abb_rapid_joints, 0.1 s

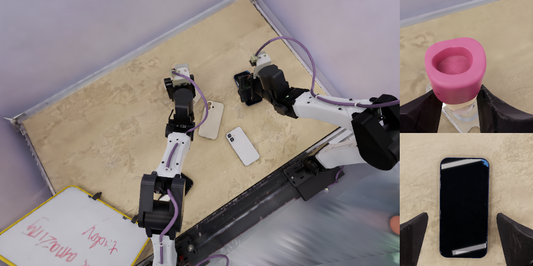R joints 6 91 37 10 10 13, 370 -294 39, 72 -12 -69, -19 -98 -3, 90. L joints -40 133 88 29 -17 -4, 519 -63 88, 88 -36 -29, -38 -92 0, 40. Camera 185 62 837, 17 -11 -98, -54 -84 0
T_ROB_R: MoveAbsJ [6.0,90.8,37.0,10.4,10.2,12.7], vmax, fine, tool0;
T_ROB_R: g_MoveTo 89.6;
T_ROB_L: MoveAbsJ [-39.5,133.2,88.0,28.7,-16.8,-4.0], vmax, fine, tool0;
T_ROB_L: g_MoveTo 39.6;

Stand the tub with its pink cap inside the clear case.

T_ROB_R: g_MoveTo 90.2;
T_ROB_L: MoveAbsJ [-40.0,134.1,87.4,31.2,-16.4,-4.3], vmax, fine, tool0;
T_ROB_L: g_MoveTo 24.5;
